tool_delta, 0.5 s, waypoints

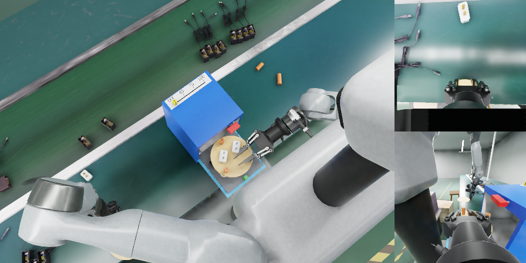R 152 1050 212, -77 34 -54, -58 0 81, 26. L -287 1230 21, 13 98 -18, 81 0 58, 47. Camera 1242, 1 96 28, 100 -1 0

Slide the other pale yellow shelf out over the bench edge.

R500500499500500500499 L481501504500501501501
